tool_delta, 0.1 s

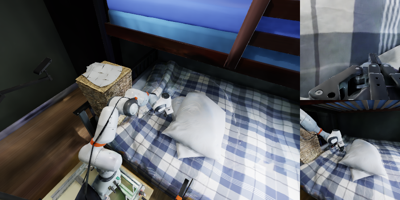R 182 1138 885, 16 97 19, 46 -24 85, 1. Camera 1258, 0 72 69, 100 0 0

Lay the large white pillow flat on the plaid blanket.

R495498548498498497499
